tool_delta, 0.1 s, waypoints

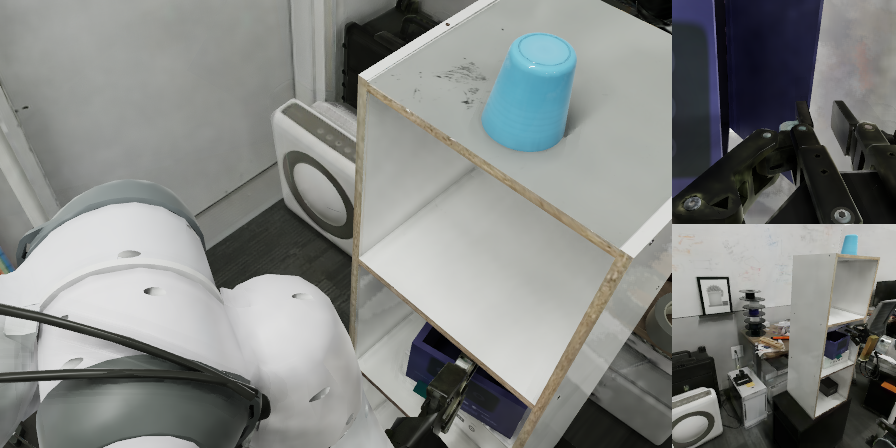R 173 801 417, 57 -13 81, -13 -99 -7, 22. Camera 745, 0 78 62, 100 0 0

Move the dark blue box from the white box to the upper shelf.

R523503489520505458499
